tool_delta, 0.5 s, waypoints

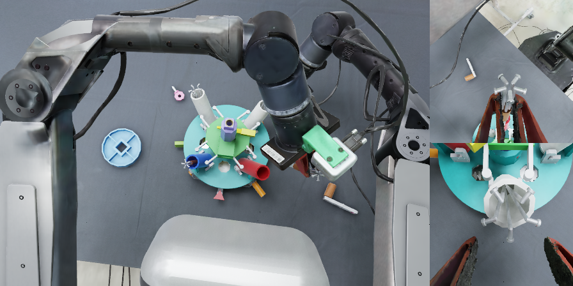R 147 879 352, -40 87 -30, -61 0 79, 53. L 146 597 123, 35 82 -45, -79 1 -61, 8. Camera 1027, 0 96 26, 100 0 0

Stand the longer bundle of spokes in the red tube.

R500500500500500500501 L456501565500500500492
